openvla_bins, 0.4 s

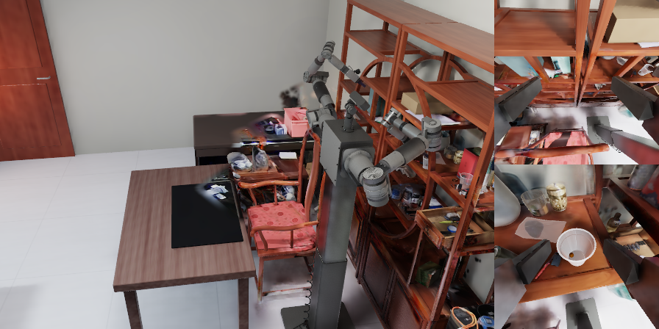R 984 -65 2369, 82 50 28, -1 49 -87, 58. L 702 -500 2629, 78 50 38, 13 47 -87, 80. Camera 1428, 0 -87 -50

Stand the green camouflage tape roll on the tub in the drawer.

126 127 128 128 127 128 181 128 128 128 128 128 128 255
